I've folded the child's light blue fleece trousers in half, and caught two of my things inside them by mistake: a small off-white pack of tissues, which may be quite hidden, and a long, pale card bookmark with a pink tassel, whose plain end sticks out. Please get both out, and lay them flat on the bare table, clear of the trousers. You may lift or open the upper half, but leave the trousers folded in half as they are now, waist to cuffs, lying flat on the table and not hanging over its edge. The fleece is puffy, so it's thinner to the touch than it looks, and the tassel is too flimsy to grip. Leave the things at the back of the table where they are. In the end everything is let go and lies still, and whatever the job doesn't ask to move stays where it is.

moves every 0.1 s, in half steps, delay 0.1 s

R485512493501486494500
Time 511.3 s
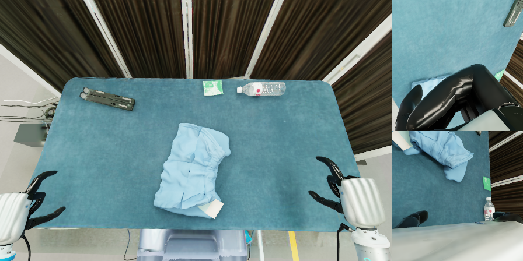C569 R583621262447568551497439579098e614564184 L405625253539578549495449586097e379559180

R468524488504472486500
R460532485506466483500
R460532485505464484500
R461532484505464484500
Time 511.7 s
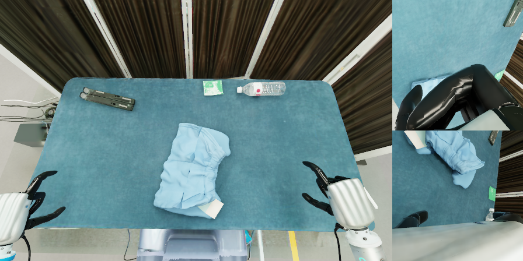C569 R577626260445572543477438575098e613567186 L405625253539578549495449586097e379559180

R461530484506466483500
R461530484506466483500
R460530485505464484500
R460530485505464484495
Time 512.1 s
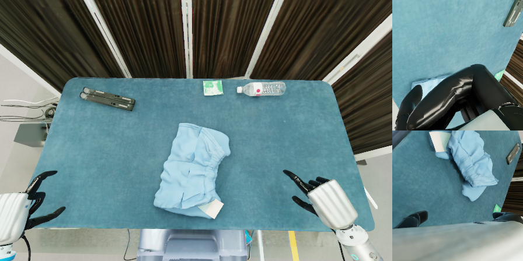C569 R569632256445577532452440564098e612570191 L405625253539578549495449586097e379559180

R460530485506464483495
R460530485506464483500
R460530485505466484500
R459532483505466484500
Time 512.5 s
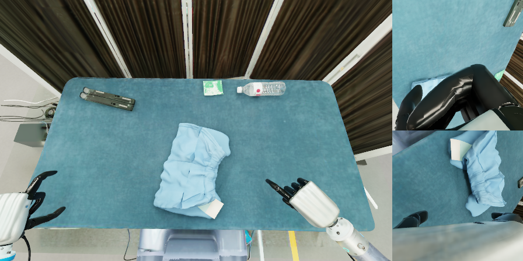C569 R561638253448583521431445547096e611573197 L405625253539578549495449586097e379559180

R459532483505464484500
R460530485505464484500
R460530485505464484500
R459532483505464484500
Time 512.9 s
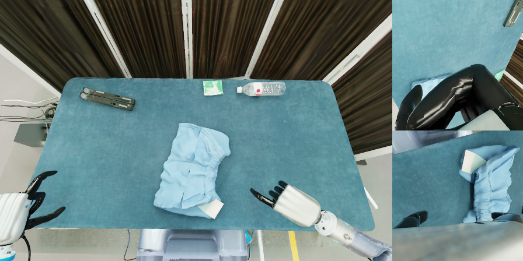C569 R553644250453588512416452526096e608575205 L405625253539578549495449586097e379559180

R461532484504466481500
R461532484504466481500
R461530484506464483500
R460532485505464484495
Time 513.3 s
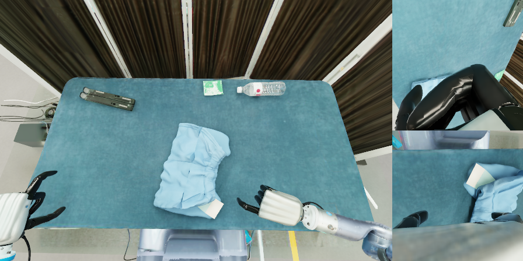C569 R546650247462593504407462503096e604575213 L405625253539578549495449586097e379559180

R460532485505464484495
R461532484506466483500
R461532484506466483500
R461532484503464483500
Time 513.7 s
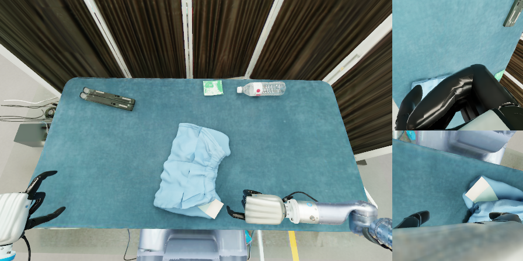C569 R538656244473596500406474479090e597574222 L405625253539578549495449586097e379559180

R461532484503464483500
R463530487506464483500
R466530487506464483500
R462538489506466483500
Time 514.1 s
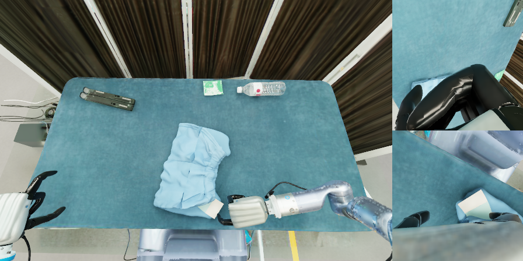C569 R530662241485599498412485455090e588573230 L405625253539578549495449586097e379559180

R461542491505468484500
R474530493502478489500
R480528498501486494500
R484530500501488494500
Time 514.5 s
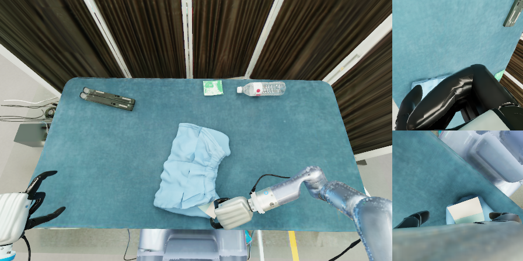C569 R524669240494600498421494440090e579575236 L405625253539578549495449586097e379559180

R482528499501488494500
R488522500502490497500
R490518501501492498500
R491516499499494497500
